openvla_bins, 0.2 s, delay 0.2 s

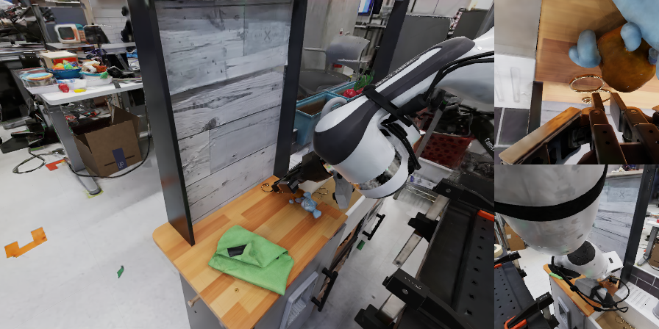R 87 60 673, -62 41 67, -49 47 -74, 15. Camera 449, 4 -83 -56

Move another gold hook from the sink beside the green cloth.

168 113 126 121 142 124 65
